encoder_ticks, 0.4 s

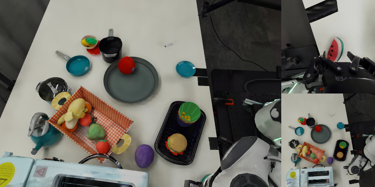R joints 2 13 35 -151 -14 158 151, 306 267 26, -8 0 -100, 98 -20 -8, 88. Camera 527 268 731, 3 -46 -89, -100 -6 0
2069,2191,2442,325,1888,3846,3765,88

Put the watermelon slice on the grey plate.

2088,2202,2426,322,1903,3867,3760,88
